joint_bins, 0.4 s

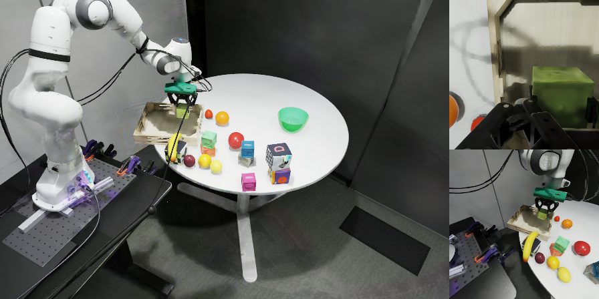R joints 2 29 -15 -119 16 144 -47, 565 -131 123, -1 4 -100, -38 92 4, 48. Camera -551 -917 1039, 68 34 -65, 46 -89 1

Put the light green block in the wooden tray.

134 144 134 143 130 130 138 23
